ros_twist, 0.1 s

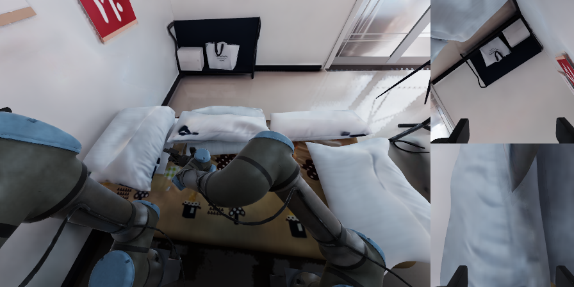R 544 394 176, 32 95 -1, 0 -1 -100, 87. L 378 720 599, 96 -17 -21, 26 82 51, 88. Camera 68 -3 907, 62 11 -78, 12 -99 -5

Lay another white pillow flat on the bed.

right_twist: {linear: {x: 0.020, y: 0.059, z: 0.009}, angular: {x: 0.00, y: 0.00, z: 0.00}}
right_gripper: {position: 0.087}
left_twist: {linear: {x: 0.000, y: 0.000, z: 0.000}, angular: {x: 0.00, y: 0.00, z: 0.00}}
left_gripper: {position: 0.088}
